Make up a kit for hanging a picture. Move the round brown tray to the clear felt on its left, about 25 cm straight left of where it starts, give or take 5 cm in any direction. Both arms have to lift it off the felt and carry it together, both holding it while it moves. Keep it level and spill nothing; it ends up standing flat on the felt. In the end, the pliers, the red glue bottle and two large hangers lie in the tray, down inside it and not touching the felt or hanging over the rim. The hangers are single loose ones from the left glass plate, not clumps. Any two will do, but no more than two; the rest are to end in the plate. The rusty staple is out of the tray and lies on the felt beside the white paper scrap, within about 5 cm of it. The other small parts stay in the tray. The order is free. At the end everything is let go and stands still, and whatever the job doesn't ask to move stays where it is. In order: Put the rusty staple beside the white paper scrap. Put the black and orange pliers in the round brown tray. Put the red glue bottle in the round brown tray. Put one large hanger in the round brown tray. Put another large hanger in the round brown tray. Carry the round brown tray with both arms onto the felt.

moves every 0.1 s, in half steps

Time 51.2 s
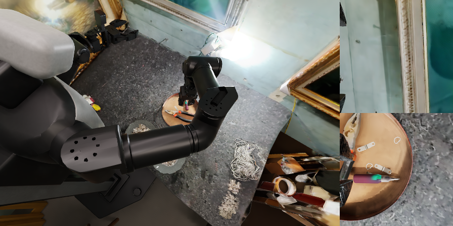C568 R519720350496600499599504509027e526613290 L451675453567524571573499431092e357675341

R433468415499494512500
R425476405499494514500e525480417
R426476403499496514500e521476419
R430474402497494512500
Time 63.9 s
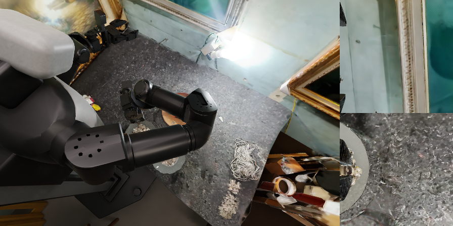C568 R458721328500600500597500523013e522622291 L451675453567524571573499431092e357675341

R567500501500524500490
R607500506500536498490
R628498506500542498490
R642498508500546498490
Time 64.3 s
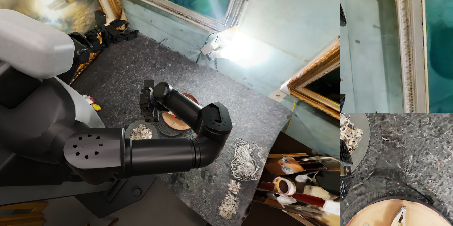C568 R479721328500600500600500498013e528618278 L451675453567524571573499431092e357675341

R640498505500546500490
R640500505500546498490
R638500507500546498490
R614512505500538500490
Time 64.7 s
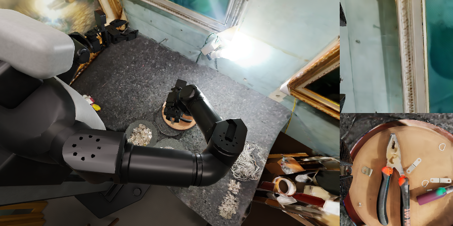C568 R503721329500600500595500470013e530613267 L451675453567524571573499431092e357675341

R591526504500530498490
R548544498500516498490
R515556495
R495550493
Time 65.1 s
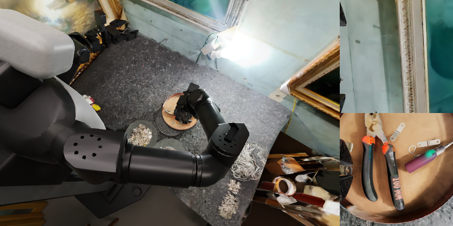C568 R515729330501600501590500457013e530615266 L451675453567524571573499431092e357675341

R497536495
R500518498
R498508498
R498504500
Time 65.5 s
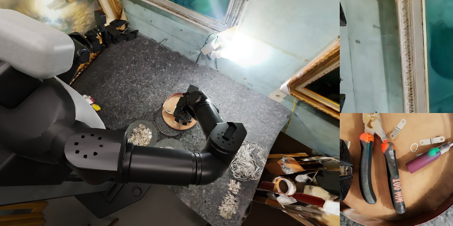C568 R515732329500600500590500457013e530617267 L451675453567524571573499431092e357675341

R498504498
R498504498
R500504498
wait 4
R500500500500500502514 L500500500500500500460
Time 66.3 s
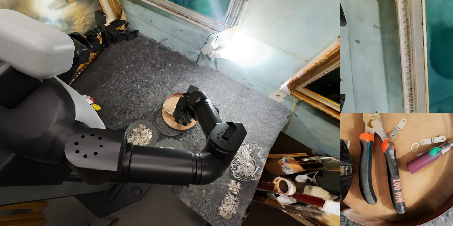C568 R515732329500600500590500457014e530617267 L451675453567524571573499431091e357674342

R500500500500500502507 L500498500500500500460
R500468500500500500505 L512508482497502505460e478496517
R500436500 L522518466492502508460e477494521
R508438502502484500500 L539528443491506514468
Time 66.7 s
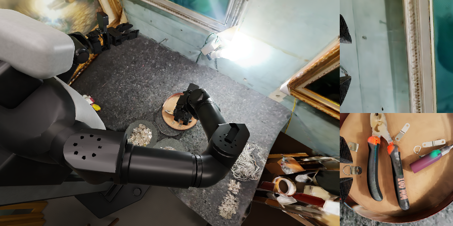C568 R515725328500600499592500460020e530614266 L453678448566530569572500431042e355674344

R515454499502468500500 L549534429488508518479
R513474497502452498500 L557534419486508517489
R512486501502442498500 L557534419484506517500e529498515
R506492501500436500500 L560536417484508517500e534498520
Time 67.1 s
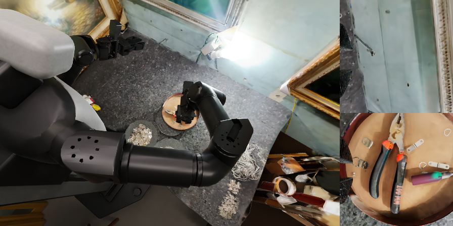C568 R517722327500600500600500496020e531610267 L463687433563546562570501428027e361674345

R505490503500436500500 L557534423485510519500
R504490501502438500500 L557536419483508519500
R502492498502436500500 L560536417484506517500
R505496489498436500500 L560538417484508517500e561492502
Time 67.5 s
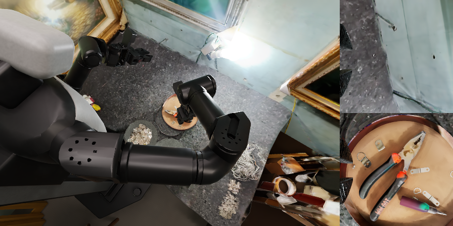C568 R519720327500600501591500542020e531607268 L473696416558562553566502425027e372673345

R505496489498436500500 L560540417483508519500e559488509
R507498487498438500500 L555540422485506519500
R510500484498438500500 L557538419483508519500
R512500482498438500500 L552542424485508521500
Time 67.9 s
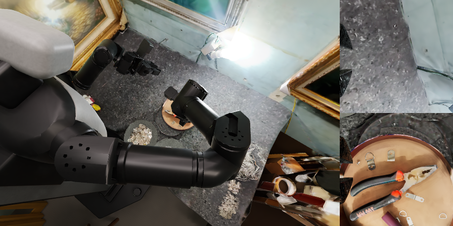C568 R520720327499600501561500580020e532602265 L484704399551575542562501421027e383670350

R513500480498438500500 L553540428485506519500
R514500483498440498500 L553544422485508521500
R516500483498440498500 L550546423485508521500
R518500486498440500500 L549542429487508520500
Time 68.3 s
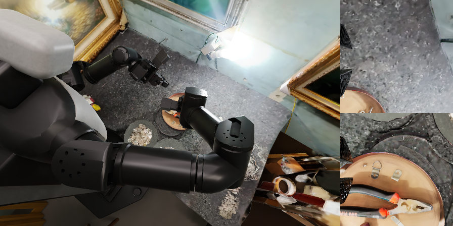C568 R520720325499600501517499599020e532597262 L495713383542586529558499419027e392663359

R522500484498440498500 L544540434489506520500
R523500487498442498500e499494487 L531530452494506517500
R521500488498442498500e499496494 L521524470497506512500
R518500494500456498500 L511512488501502506500
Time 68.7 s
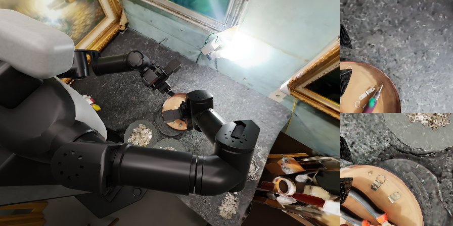C568 R522720322499600500476500597020e532596260 L501718373535591522556498417027e401654367

R515498495500468498500 L502504500e507478524
R510498500500484498500 Le500486516
R510498502 L496502507
R506498501
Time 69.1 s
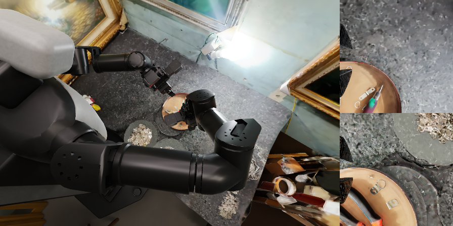C568 R524720322499600500463500593020e531595261 L502719373534591523556500417027e402651369

R506498501
R504500501
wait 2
R502518498 L505522495
R503536497 L510542490
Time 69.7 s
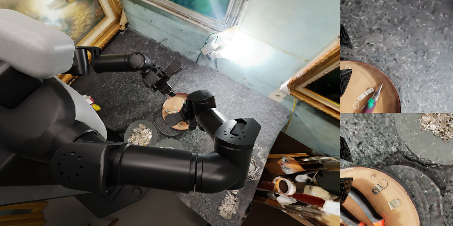C568 R525722322500600501463499593020e532595262 L502721373534591523556500417027e402651369

R499542494 L506546491
R499538494 L501540496
R500534498 L502536502
R500532500 L500534502
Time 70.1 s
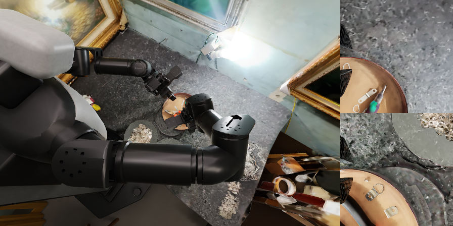C568 R525730321500600500463500593020e532598266 L503730372534591522556500417027e403650369

R500518502 L500520502
R498506500 L500506502
hold
hold
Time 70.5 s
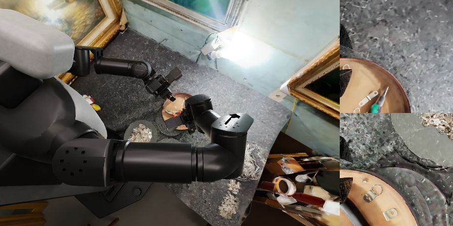C568 R525731321500600500463500593020e532599267 L503731372534591523556500417027e404650369

hold
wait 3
R500500502500500500480 L500500500500500500474
R500500502500500500480 L500500500500500500474
R500500500500500500487 L500500500500500500482
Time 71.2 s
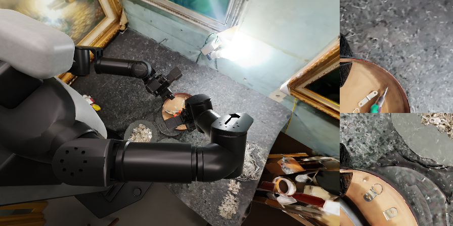C568 R525731321500600500463500593005e532599267 L503731372533591523556501417004e404650369

hold
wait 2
R500490500 L500488498
R500478500 L500478498
R500470502 L502470500
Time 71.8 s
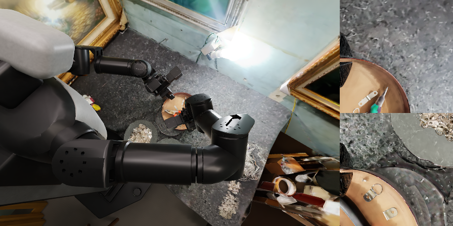C568 R524729321500600500463500593005e532598266 L503729372533591523556500417004e403650370

R502470502 L503468503
R502482502 L502480502
R502492502 L502490502e502490511
L500496500e502490511
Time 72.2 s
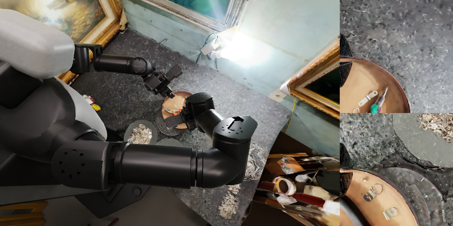C568 R525726321500600500463500593005e532597264 L503726372533592523556500417004e403649371

hold
hold
hold
hold
R473500519 L476498517
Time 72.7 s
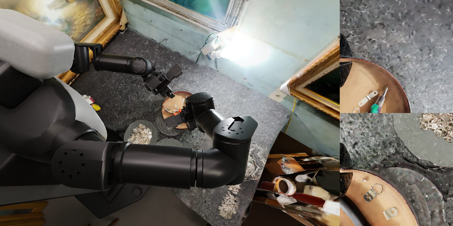C568 R525726321500600500463500593005e532597264 L503726372534591523556500417004e403648371

R449500536 L451500534
R427500549 L431502550
R420500554 L424502555
R417500557 L420502556
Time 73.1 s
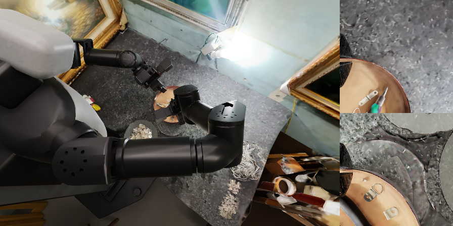C568 R511726331500600500464500593005e531598275 L489725382534591523555500417004e389650380

R418500555 L420502554
R418500555 L422502554
R418500555 L422502556
R418500555 L420502556
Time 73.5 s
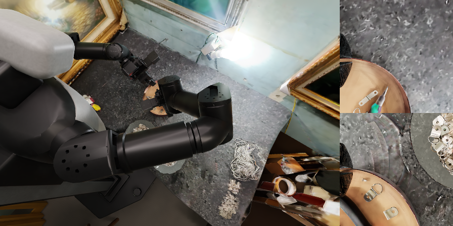C568 R496726342500600500464500593005e527601288 L474725393534591523555500417004e374649386

R418500555 L420502554
R418500555 L420502556
R417500557 L422500556
R429504550 L431504550
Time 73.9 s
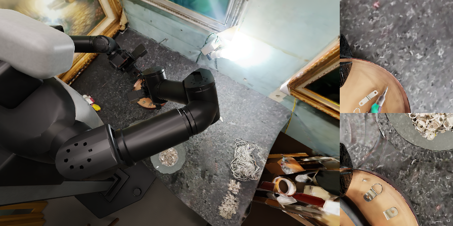C568 R480726353500600500463500593005e521605301 L458726403534591523555500417004e360645390

R439508542 L441508542
R464514525 L464514525
R480518514 L483520513e488510491
R493522505 L495524505e498514489
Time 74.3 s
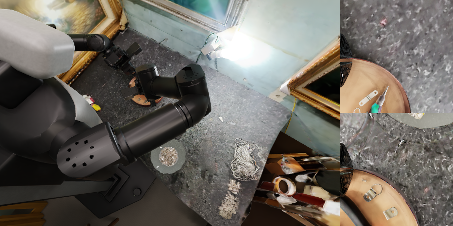C568 R474729357500600500463500593005e517609307 L452729407534591523555501417004e354644390

R495524503e496524501 L498524502
R496516501 L498516502
R496506499 L498508498
hold
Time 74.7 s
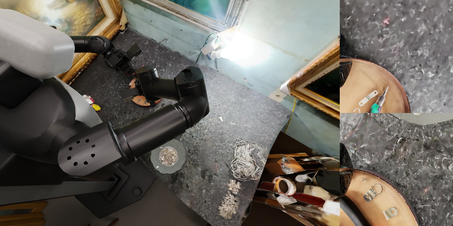C568 R474731357500600500463500593005e517612307 L451731408533591523555501417004e354645389

hold
hold
R500500502500500500514 L502500500500500500521
R498500502500500500514 L502500500500500500521
R500472500500500500512 L502480502500500500517
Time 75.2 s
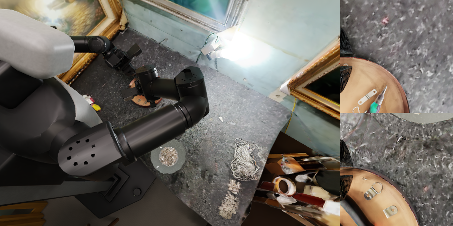C568 R474731358500600500463500593013e517612307 L452731407534591523555500417016e354645389

R500448498500500500505 L499462504500500500508
R515424495 L511448523
R528418484 L520448539
R531426480 L525456543
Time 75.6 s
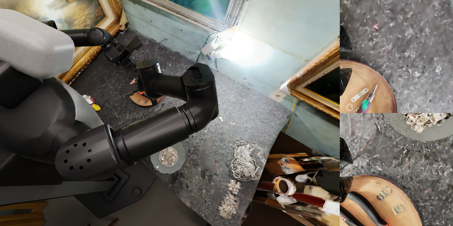C568 R476718355500600500463500593017e521603302 L454723410534591522555500417024e356642392

R527436481 L523468536
R517464489 L512484521
R507488497 L504494509
R499500496
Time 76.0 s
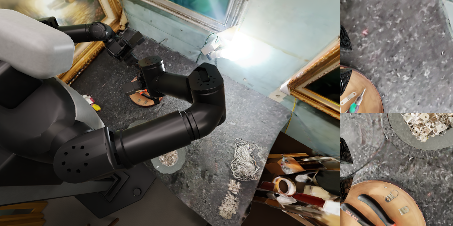C568 R480710353500600500463500593017e524598297 L457719415534591523556500417024e359640393

R499502496
hold
hold
hold
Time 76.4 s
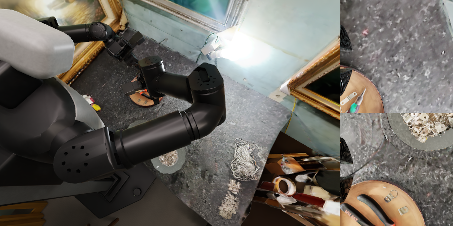C568 R480710353500600500463500593017e524598297 L457719415534591523555500417024e359640393

hold
hold
hold
hold
